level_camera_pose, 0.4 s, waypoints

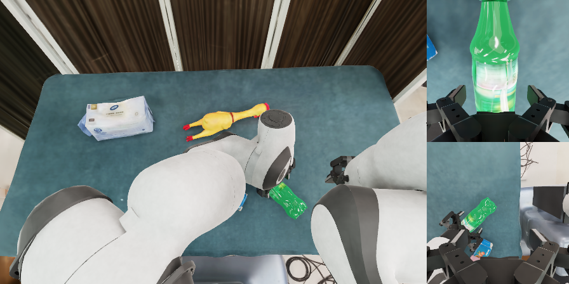R 237 560 121, -1 100 1, -5 1 -100, 85. L 178 821 231, 16 97 -20, 75 1 66, 85. Camera 866, -3 90 43, 100 3 0
R559640280499600501495501400085 L544705308516597480575501566085

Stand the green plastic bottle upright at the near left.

L545709307517597481575500566085
